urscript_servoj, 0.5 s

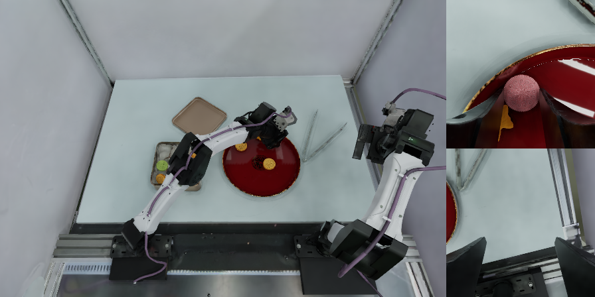R joints -33 65 69 -61 -10 -15, 225 -425 229, 55 -15 -82, -26 -97 0, 85. L joints -46 150 124 -20 17 16, 417 -181 24, 26 -69 -68, -94 -35 0, 42. Camera -175 0 967, 51 3 -86, 1 -100 -3
servoj([-0.5728, 1.1300, 1.2090, -1.0657, -0.1721, -0.2550]) # right
rq_move(0) # right
servoj([-0.8100, 2.6129, 2.1613, -0.3409, 0.3014, 0.2867]) # left
rq_move(128) # left

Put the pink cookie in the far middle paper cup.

servoj([-0.7881, 2.3450, 1.9279, -0.3968, 0.2137, 0.2229]) # left
rq_move(160) # left
